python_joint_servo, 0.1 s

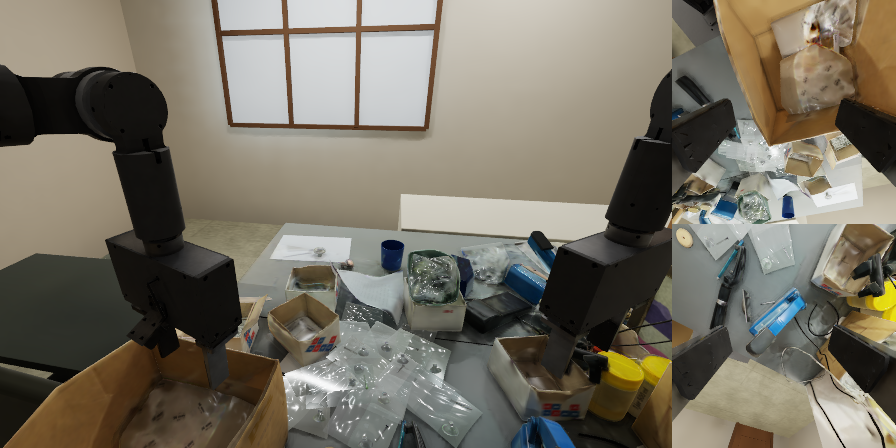R joints 60 99 72 69 17 84 -39, 444 -312 311, 1 0 -100, 42 -91 0, 86. L joints -63 89 57 -70 16 -87 0, 441 179 304, 0 1 -100, 50 86 1, 86. Torso joints 501. Base. Head 0 24. Camera 139 -3 625, 91 0 -41, 0 -100 0
right.servo_j([1.055, 1.724, 1.251, 1.207, 0.291, 1.466, -0.679])
right.gripper.move(0.086)
left.servo_j([-1.094, 1.551, 1.002, -1.227, 0.271, -1.519, 0.004])
left.gripper.move(0.086)
torso.move(0.501)
base.move(0.000, 0.000, 0.000)
head.move(0.000, 0.428)

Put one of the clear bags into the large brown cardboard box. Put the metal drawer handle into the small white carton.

base.move(0.010, -0.002, 0.004)
